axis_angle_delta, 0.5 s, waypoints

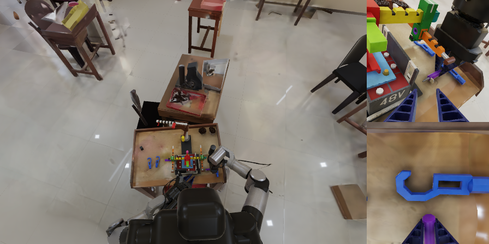R 384 -180 13, -4 0 -100, -100 -3 4, 13. L 315 -32 117, 67 -68 -29, -59 -73 35, 24. Camera 51 19 1338, 50 -1 -87, -4 -100 -2

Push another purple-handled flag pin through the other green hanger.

right position: 0.0 -0.1 4.1; rotation: -0.56 -0.66 0.50 0.5; gripper: 0.0
left position: 0.0 0.0 0.0; gripper: 2.5
